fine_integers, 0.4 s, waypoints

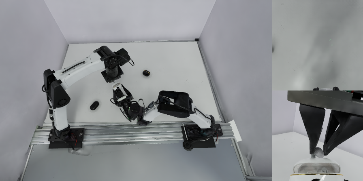R 222 89 158, 89 44 13, 40 -89 22, 54. L 276 116 186, 23 9 -97, 50 -87 4, 17. Camera -197 -12 876, 49 0 -87, -3 -100 -2
22239,8916,15783,-18473,-6594,-22268,5426,27588,11602,18595,-29853,-8039,-3837,1657

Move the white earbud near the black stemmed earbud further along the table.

22359,8815,15697,-18628,-6606,-22290,4356,26601,12065,19940,-29636,-7992,-4938,942
